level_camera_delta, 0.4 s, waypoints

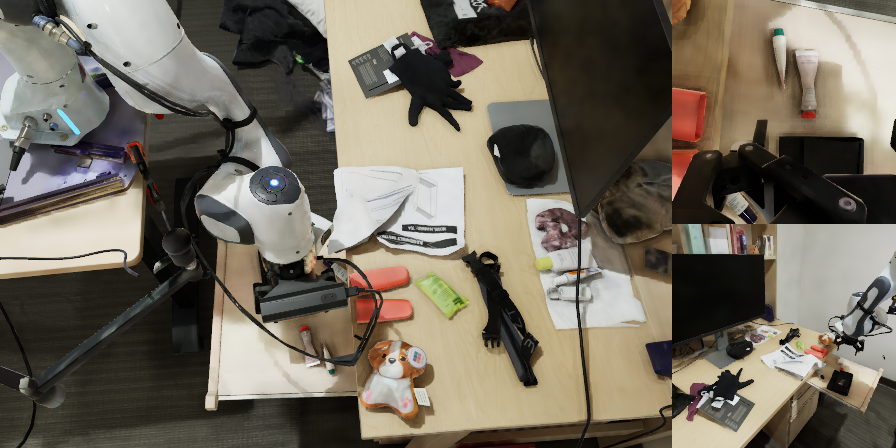R -70 1021 343, 5 97 -22, -98 0 -21, 88. Camera 1071, 0 89 46, 100 1 0

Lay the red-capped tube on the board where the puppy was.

R501500504502500501499
